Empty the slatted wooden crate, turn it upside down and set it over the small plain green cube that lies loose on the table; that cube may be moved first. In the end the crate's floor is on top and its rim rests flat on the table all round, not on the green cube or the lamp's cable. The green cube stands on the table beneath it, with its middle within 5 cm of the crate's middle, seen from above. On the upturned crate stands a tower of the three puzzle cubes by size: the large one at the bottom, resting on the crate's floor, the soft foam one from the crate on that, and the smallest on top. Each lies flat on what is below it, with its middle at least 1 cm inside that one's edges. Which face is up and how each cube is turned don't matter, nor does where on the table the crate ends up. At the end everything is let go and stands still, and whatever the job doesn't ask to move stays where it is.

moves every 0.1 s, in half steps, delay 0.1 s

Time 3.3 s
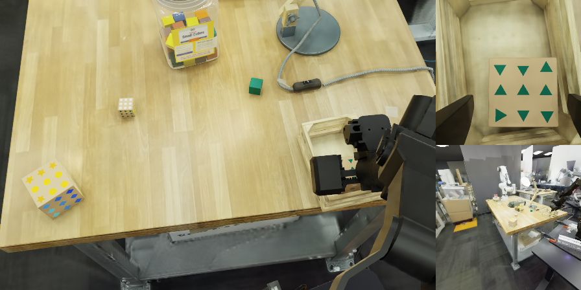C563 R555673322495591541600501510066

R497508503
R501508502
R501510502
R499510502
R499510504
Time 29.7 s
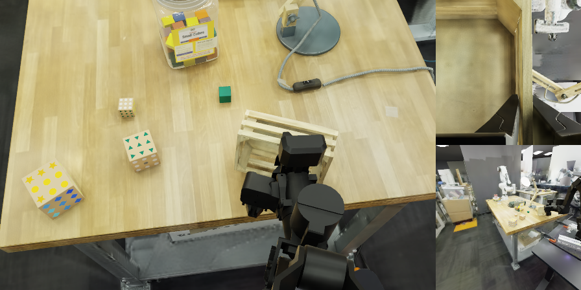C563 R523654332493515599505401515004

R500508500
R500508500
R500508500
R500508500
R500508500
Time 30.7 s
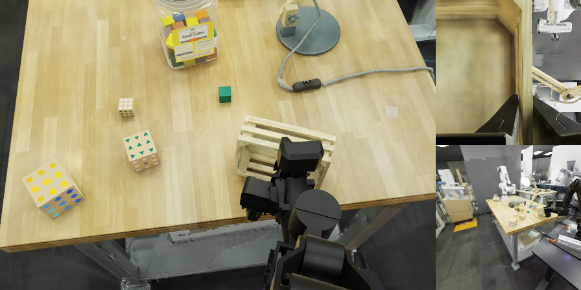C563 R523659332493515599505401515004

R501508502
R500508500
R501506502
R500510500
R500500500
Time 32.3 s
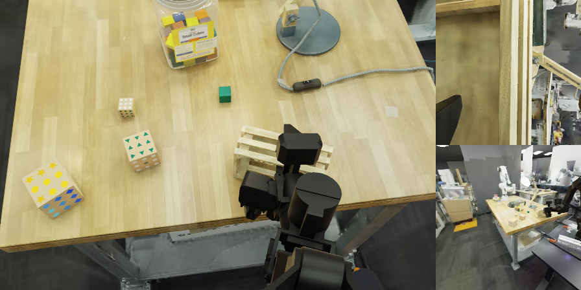C563 R523662331496533594507406533085

R501504498463508503500
R500502500463506503500
R500502500463506503500
R499502498464508505500
R501502498464508505500
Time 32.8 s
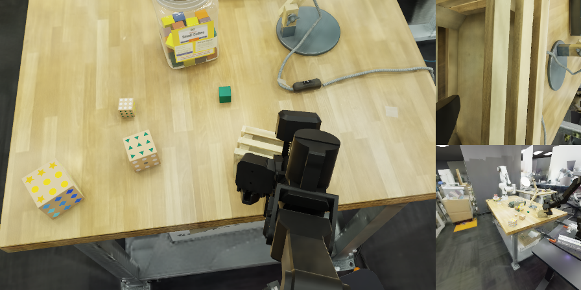C563 R523663331500562579512422562086

R501502496464506505500
R501502498465506502500
R501506498463508503500
R499502498463506503500
R499504496462506505500
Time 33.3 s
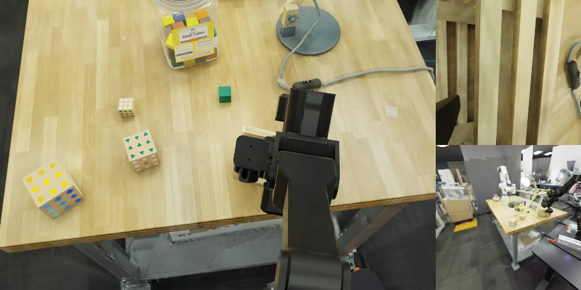C563 R523664330502584555517446582086

R498502499464506505500
R499502498463508503500
R501502496463508503500
R501502498463506503500
R501504496463506503500
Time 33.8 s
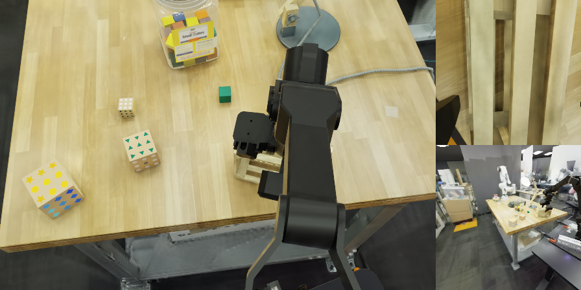C563 R523665329501597525524476594086

R499502496463506503500
R499500496464508505500
R499500498478506502500
R499500502494502500500
hold
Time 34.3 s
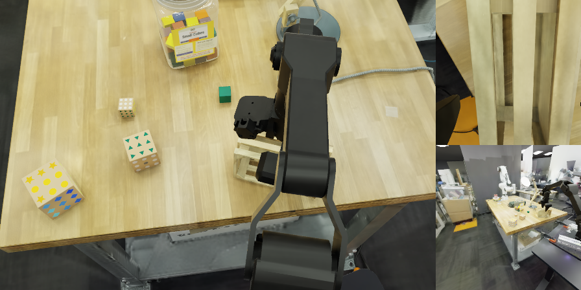C563 R523665327499600498529502596086

hold
hold
hold
R502500499500500500460
R502502499500500500460
R500500500500500500460
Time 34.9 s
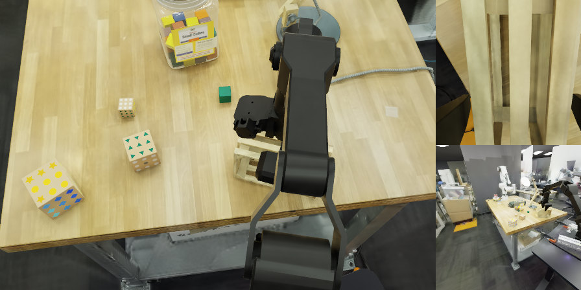C563 R523665328499600499529502596063

R500500500500500500460
R500500500500500500460
R500500500500500500460
R497478509515492500490
R495454518527486500490
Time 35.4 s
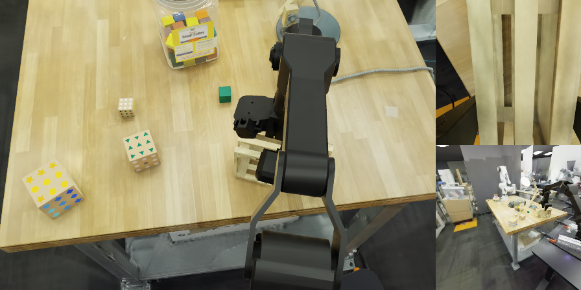C563 R523665328500600500528501596055

R487452527535484500490
R480464531535484500490
R478474532535484498490
R478472532535484500490
R478472532535484500490
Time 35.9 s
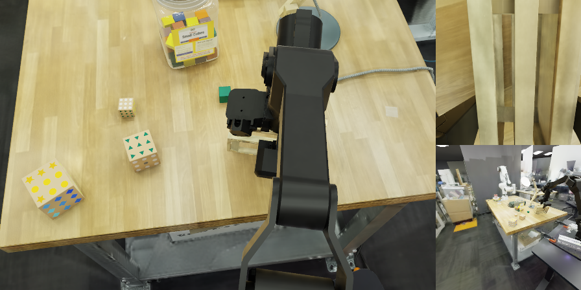C563 R519656335498596528515473595055

R476472532535484500490
R476472532535484498490
R474472531535484498490
R476470532535484500490
R476470530535484500490
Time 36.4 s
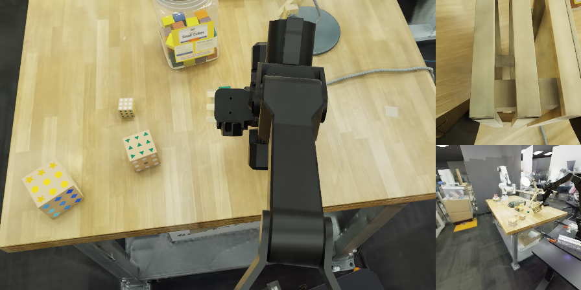C563 R514650343493583555503445583054

R476468530535484500490
R476470530535484498490
R476470532535484498490
R476470530535484498490
R476468530535484500490
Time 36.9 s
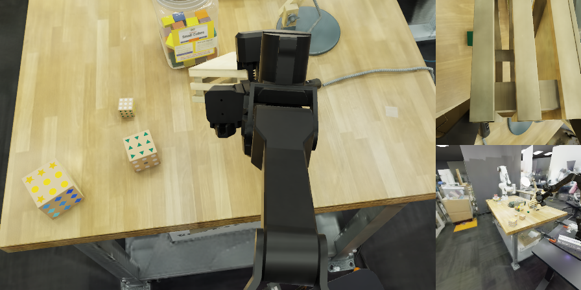C563 R508643351484563576493423563054

R475468528535484500490
R484480517521490500490
R493494506508496498490
hold
hold
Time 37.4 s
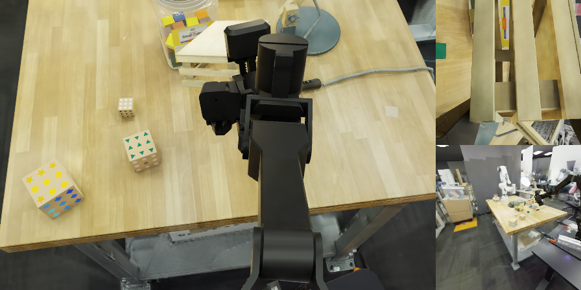C563 R504638356477548585488412547054

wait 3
R494514508
R483556528500496500490
R464604546498492501490
R452634548498490501490
R451628538500490500490
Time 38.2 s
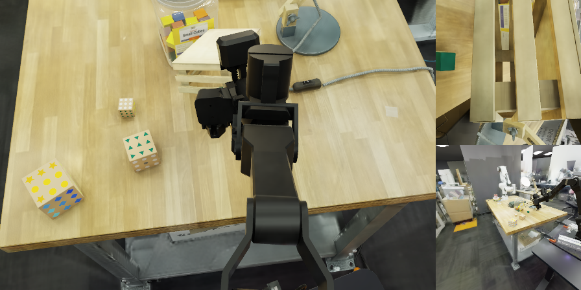C563 R500652361475549584486413547054

R465590521500494500490
R484536509
R496516499
R499514496
R499514496
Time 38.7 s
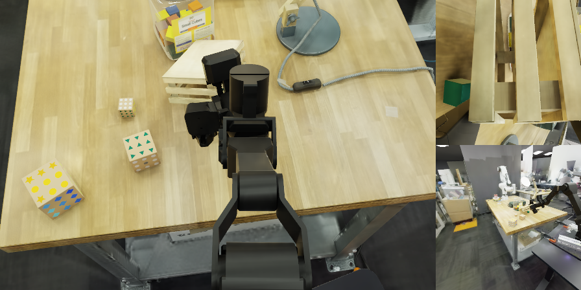C563 R494665366472546584484411544054

R499512496
R499512496
R499512496
R499512496
R499512496
R499514496
R499520496
R500500500500500500490
R500500500
R498504499
R499506498
R498504499
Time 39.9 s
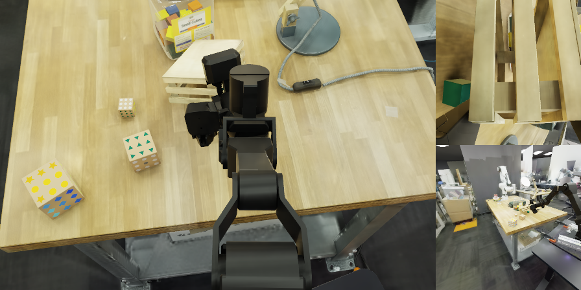C563 R494665366472546584484411543054

R499510498
R499514498
R499516498
R499516496
R500500500
R500500500500500500490
R500498500
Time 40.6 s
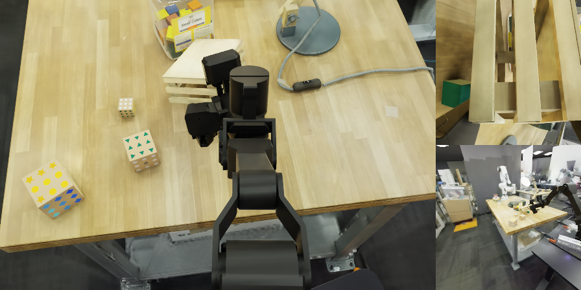C563 R494665366472545585484411542054

R501504498
hold
hold
R502494487
R506482477
R506484479499506504490
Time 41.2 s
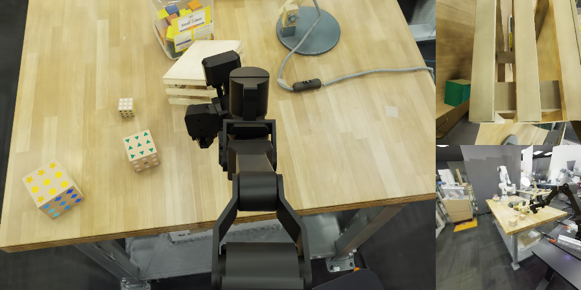C563 R494665365472546584484411543054

R507488488502510508490
R506488492505512509490
R505486494504512507490
R503486495504508505490
R505488496505512509490
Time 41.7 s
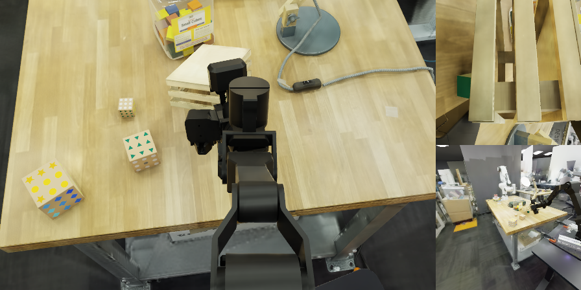C563 R496664361477545586493411545054

R505490496504518513490
R507490496505522515490
R504488499505514509490
R506490498505514509490
R506490498506516513490
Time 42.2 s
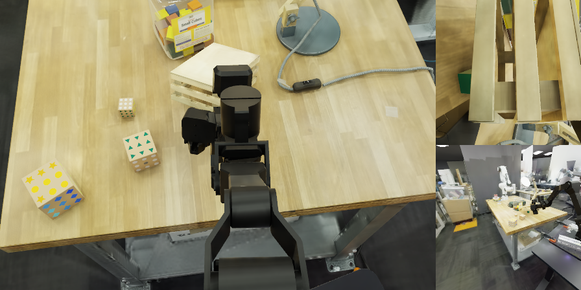C563 R497664360485542589507410543054

R507492494506520515490
R503490497505514509490
R506490498505514509490
R506492498504516513490
R505492494505520515490
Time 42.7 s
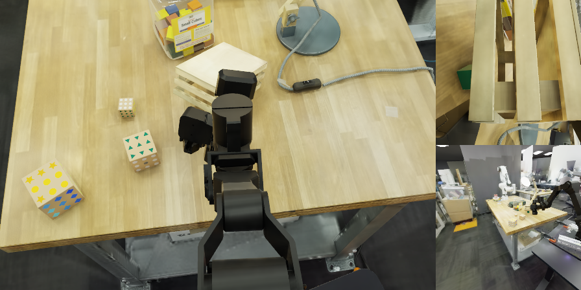C563 R499664358494539592520410539054

R503490497505514509490
R502490501503506503490
R501490504
R501490504
R501490502
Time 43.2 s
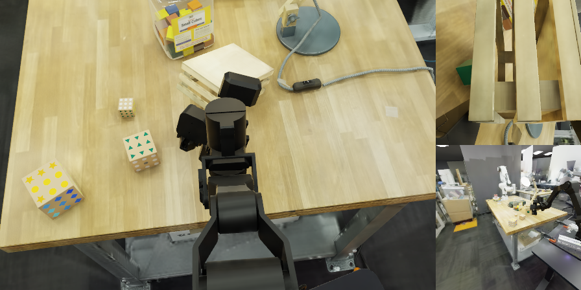C563 R500664357500538592529412537054

R499490502
R501494502
R499496502
hold
hold
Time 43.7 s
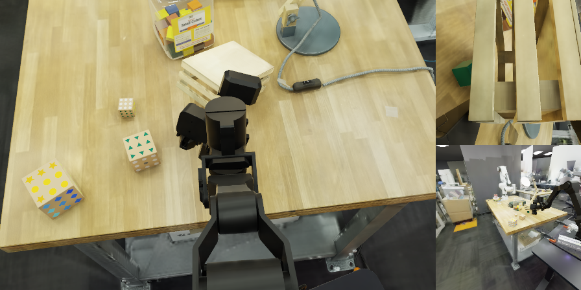C563 R500663358500537593529411536054

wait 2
R502504499
R500506500
R499512498
R498510501
R498510501
R500510500
R500510500
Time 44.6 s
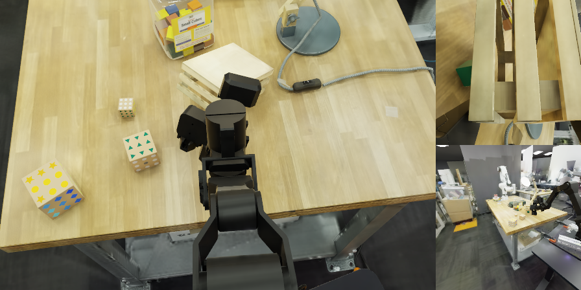C563 R500665358500537593529411536054

R500512500
R500510500
R500510500
R500510500
R500510500
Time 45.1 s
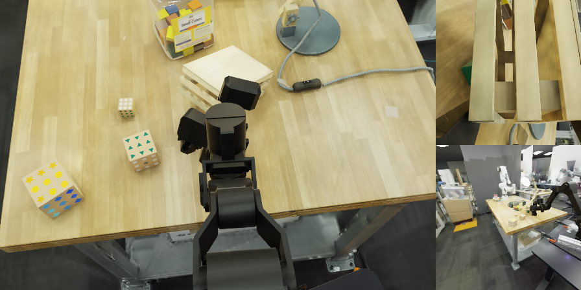C563 R500667358500537593529411536054

R500510500
R500510500
R500510500
R500510500
R499512498
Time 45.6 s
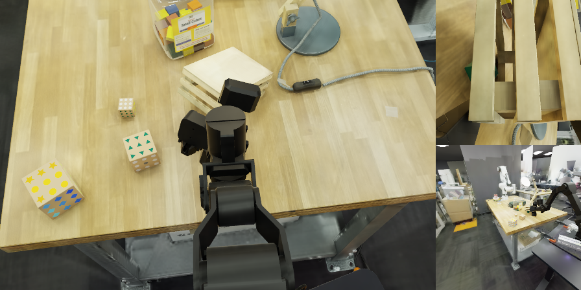C563 R500668358500536593529411535054

R500500500
R500500500
hold
hold
hold
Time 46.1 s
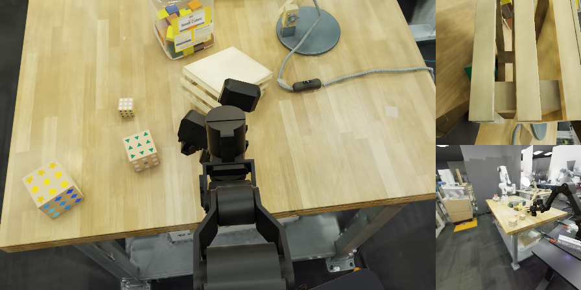C563 R499668358500536593529411535054

R500502500500500500532
R500502500500500500532
R500502500500500500530
R500500500500500500509
R492502500494500487500
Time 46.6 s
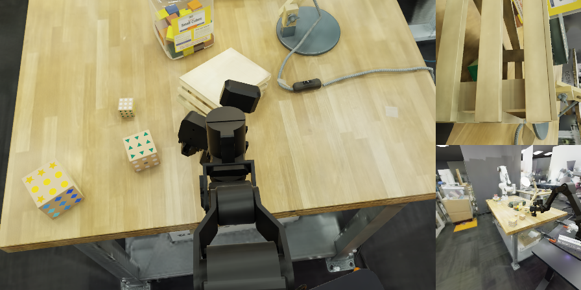C563 R500669358500537593529411535087

R485506498484498474500
R479506498480498466500
R481504499480498468500
R486512496481498479500
R491520490482500489500
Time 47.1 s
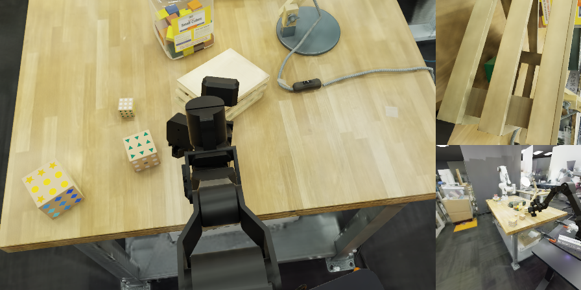C563 R495671357507549587508413548086

R494524487482500497500
R494524487484500501500
R495522489486500502500
R497522488486500502500
R497514484490500501500
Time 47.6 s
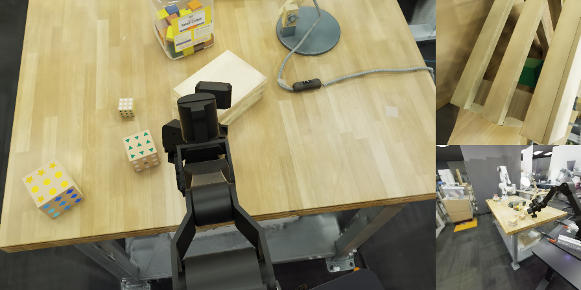C563 R494677354509560579506420560086

R498508480
R498502473
R495496470
R496498480
R495458470499502502500
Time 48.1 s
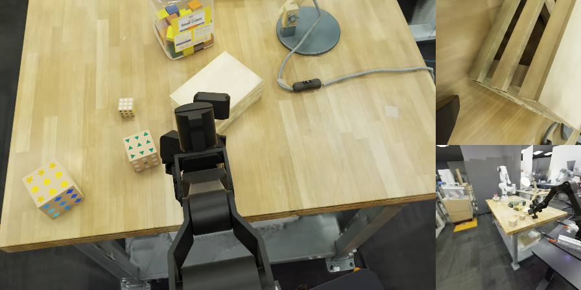C563 R493678349508563577506423563086

R490420453499502504500
R479404435497504509500
R470412428496504514500
R467414424494506516500
R467414424494506516500
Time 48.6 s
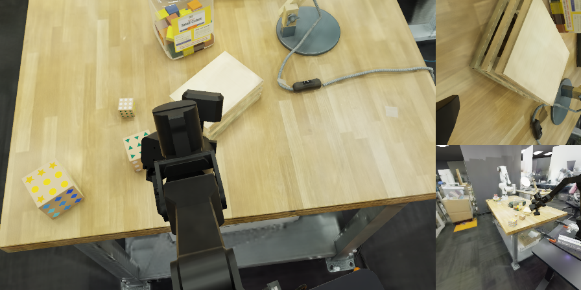C563 R488659335505566575513425565086

R481448456497504511500
R494484485
hold
hold
hold
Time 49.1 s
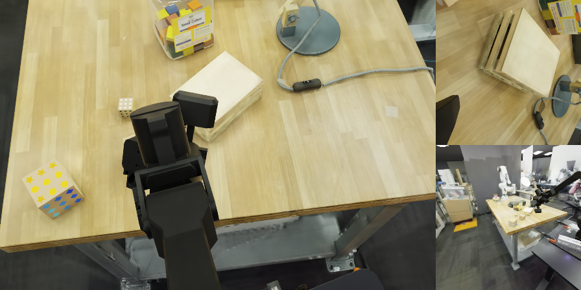C563 R485650328503567574520427566086

hold
R496500501
R483504499500500506500
R468510499498504515500
R453512497499506523500
R438516494498506530500
R426520491496508537500
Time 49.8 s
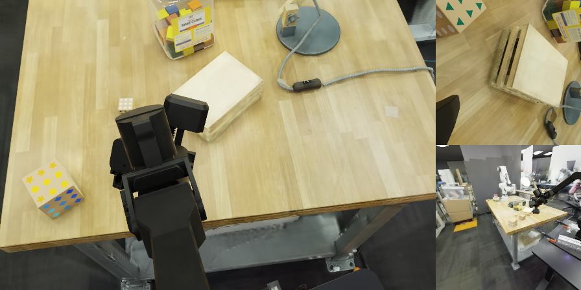C563 R478652327498568573529430566086

R419524487493510540500
R411524483492510542500
R408526477488512543500
R406528472486512546500
R405528468484512544500
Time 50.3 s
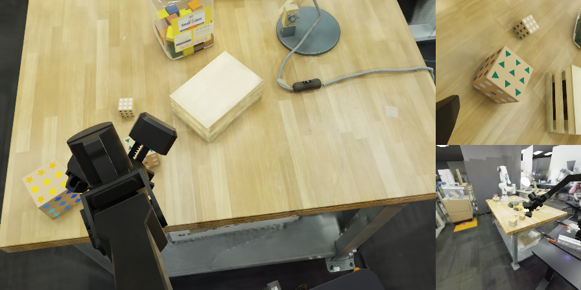C563 R457659323481570569557450566086

R408528463482512543500
R413526461480512539500
R422526461479512535500
R428522461481510533500
R439518464483508528500
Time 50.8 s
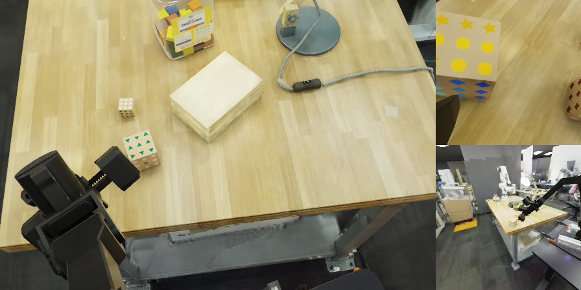C563 R435666313465571561576483563086

R453518468485508521500
R466512477488506514500
R479506485492504509500
R490500495
hold
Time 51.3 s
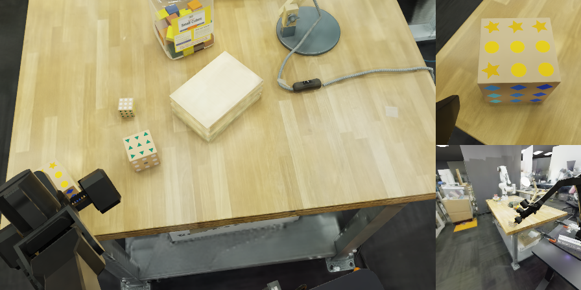C563 R426669307459572556580500560086

hold
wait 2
R491514513
R469542545500498500500
R454568564500496500500
R462562553
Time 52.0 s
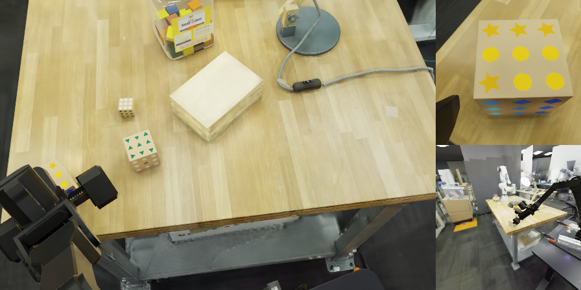C563 R422675312458572555580500560086

R483532526
R495506506
R498496501
R498496501
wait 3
R498498501501500502460
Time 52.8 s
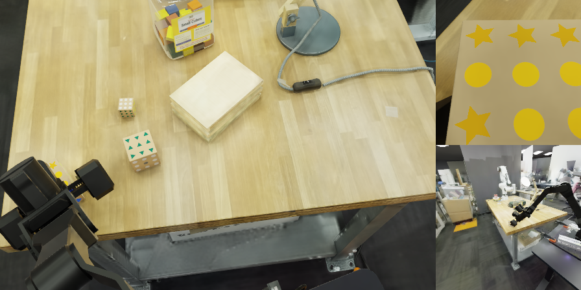C563 R419681317458572555580500561086

R500500500500498500460
R500502500500500500460
R500502500500500500460
R500500500500500500460
R500500500500500500460
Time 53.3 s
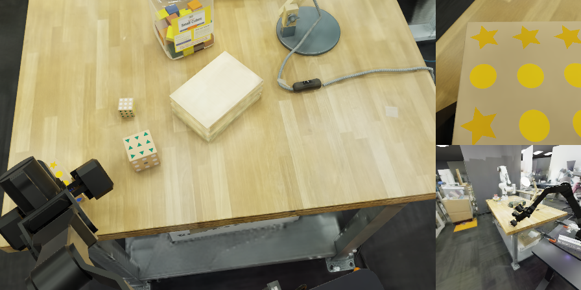C563 R419681317457572555579500561065

R514460498
R527420494500502500490
R547402490501506502490
R561408486502508501490
R541448490
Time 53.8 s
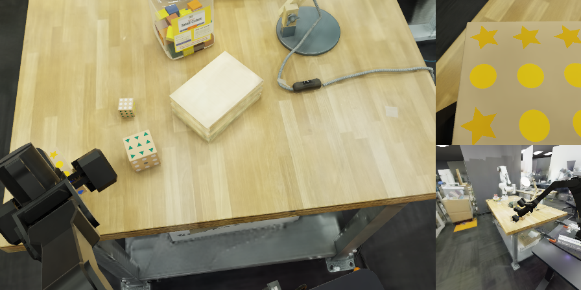C563 R425667315459572556581500559065

R512482497
hold
hold
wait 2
R508500514498502501490
R536496556500512500490
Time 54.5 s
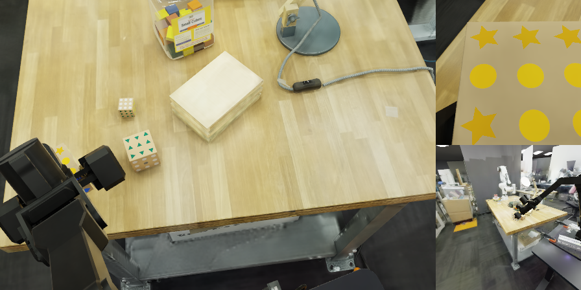C563 R429662315460572557582500557065

R575494611500526500490
R615494649500536500490
R656494666500542500490
R688500663502544499490
R706502645502544499490
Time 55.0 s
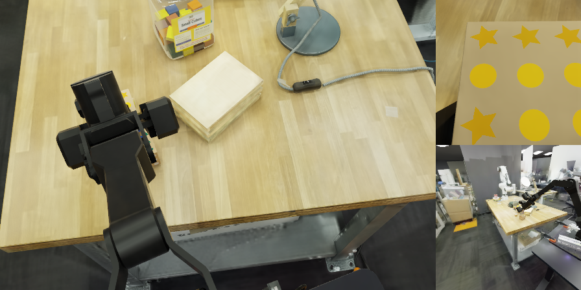C563 R455662346476572565594501534065

R696504613500538500490
R663504579500530500490
R603502544500518500490
R541502517500508500490
R503500503
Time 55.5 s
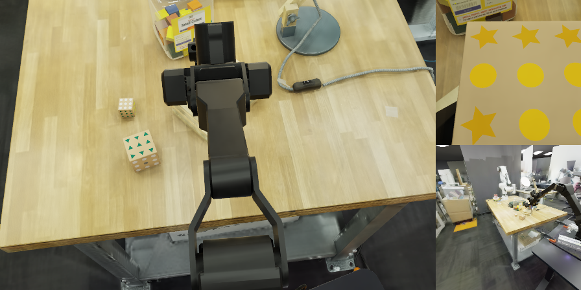C563 R494664368494572569600500508065

hold
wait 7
R500504500
R500508500
R500510500
R500510500
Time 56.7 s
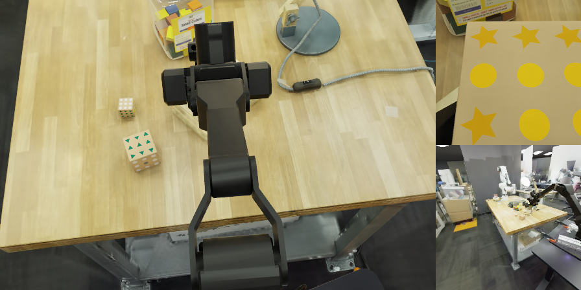C563 R494665368494572569600500508065

R499510498
R501512498
R500512500
R498510501
R500510500
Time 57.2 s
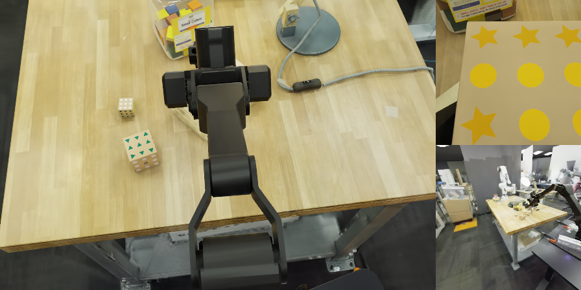C563 R494666368494571570600500508065

R499514498
R500500500
R500500500500500500490
R502506499
R502506499
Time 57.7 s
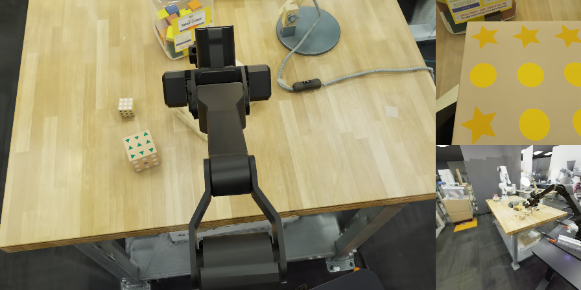C563 R494666368494571570600500508065

R499504498
hold
R500502500500500500518
R502502499500500500518
R499502498500500500517
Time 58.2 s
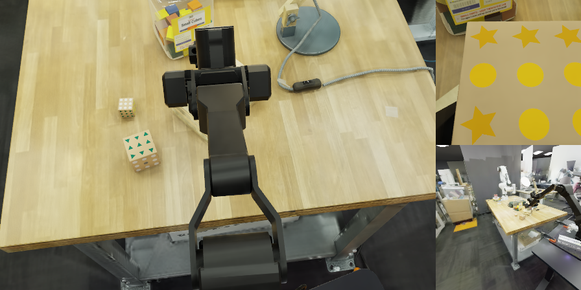C563 R494666368494571570600500508073

hold
R502474472
R503450447
R505434434
R505436432
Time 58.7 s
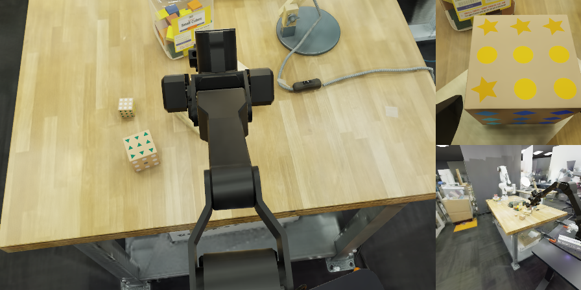C563 R494660362494571570600500508082

R503462460
R500488485
hold
hold
hold
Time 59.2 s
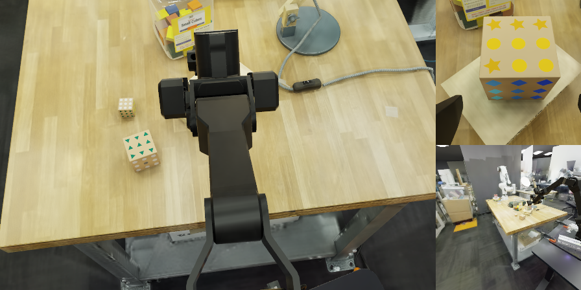C563 R495654355494571570600500508082

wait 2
R483506492500496500500
R438530468498486501500
R387554436498474501500
R359570404498466499500
R364570386499464498500
R392558390500470500500
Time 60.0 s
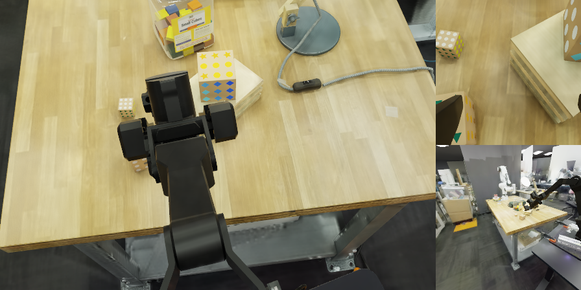C563 R473664340482572567597500526082

R435538423500480500500
R476514468500492500500
R496500495
hold
hold
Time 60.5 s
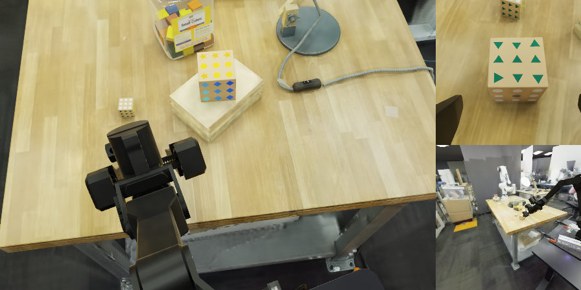C563 R461670327474572565593500537082

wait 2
R492512515
R481540549
R471568571
R476562559
R487530527
